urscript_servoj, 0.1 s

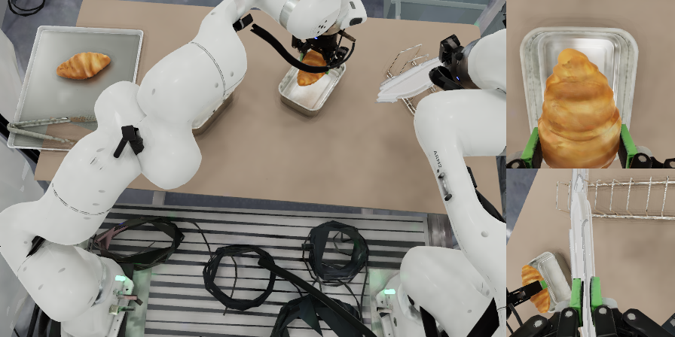R joints -7 -56 13 -147 6 122 62, 384 -362 345, 50 -6 -86, -75 -53 -40, 5. L joints -46 48 2 -53 -1 100 -16, 550 -130 116, -1 0 -100, -48 -88 1, 63. Camera -149 10 1114, 37 1 -93, 5 -100 1
servoj([-0.1218, -0.9699, 0.2291, -2.5648, 0.1033, 2.1337, 1.0804]) # right
rq_move(238) # right
servoj([-0.8008, 0.8315, 0.0300, -0.9181, -0.0181, 1.7486, -0.2712]) # left
rq_move(58) # left

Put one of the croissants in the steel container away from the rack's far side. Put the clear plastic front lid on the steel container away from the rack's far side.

rq_move(254) # right
servoj([-0.8006, 0.8263, 0.0259, -1.0193, -0.0156, 1.8481, -0.2630]) # left
rq_move(183) # left
